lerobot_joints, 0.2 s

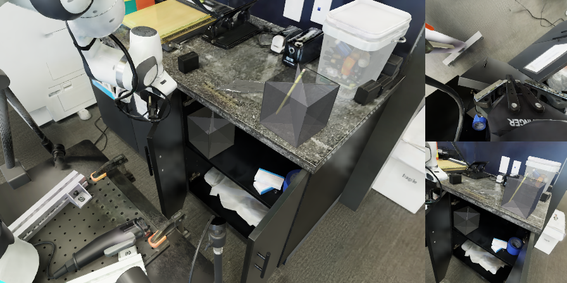R joints 14 46 10 -112 -6 160 61, 542 280 321, 0 12 -99, 55 83 10, 0. Camera 143 -474 1055, 47 52 -71, 74 -67 0
{"j1.pos": 14.4, "j2.pos": 45.8, "j3.pos": 10.4, "j4.pos": -111.7, "j5.pos": -6.4, "j6.pos": 160.4, "j7.pos": 61.0, "grip.pos": 0}

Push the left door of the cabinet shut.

{"j1.pos": 11.9, "j2.pos": 46.0, "j3.pos": 7.8, "j4.pos": -113.7, "j5.pos": -12.7, "j6.pos": 167.3, "j7.pos": 51.8, "grip.pos": 0}
